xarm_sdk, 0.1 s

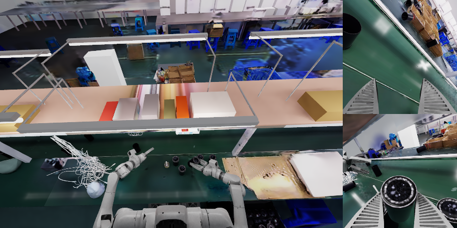R 419 -185 173, 60 72 -36, 63 -70 -34, 69. L 527 211 160, 69 -40 -60, 21 -69 70, 98. Camera -46 -21 1320, 66 1 -75, -2 -100 -3
right.set_servo_cartesian([419.0, -185.3, 172.6, -137.1, -60.3, 3.3])
right.set_gripper_position(491)
left.set_servo_cartesian([527.3, 211.4, 159.6, 131.0, -22.9, 41.4])
left.set_gripper_position(691)

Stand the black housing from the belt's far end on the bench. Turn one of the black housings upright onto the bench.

right.set_servo_cartesian([402.3, -195.8, 152.7, -150.0, -59.7, 15.4])
right.set_gripper_position(204)
left.set_servo_cartesian([540.3, 241.2, 154.7, 138.2, -30.8, 38.1])
left.set_gripper_position(698)
